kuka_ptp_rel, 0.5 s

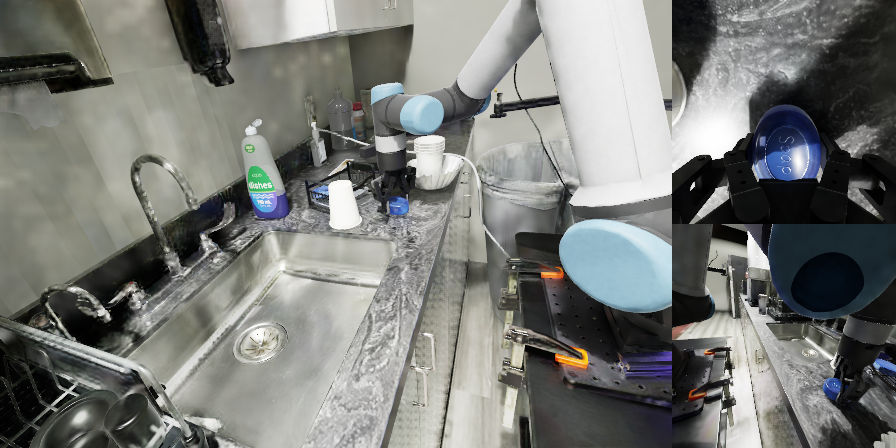R joints -224 -67 112 -135 -90 -6, 484 -283 21, -1 0 -100, -62 -79 0, 53. Camera 275 530 421, 39 -80 -46, -92 -36 -15

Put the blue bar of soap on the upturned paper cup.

PTP_REL {A1 0.02, A2 -1.94, A3 -1.11, A4 3.03, A5 0.00, A6 0.02}
GRIP(35.0)
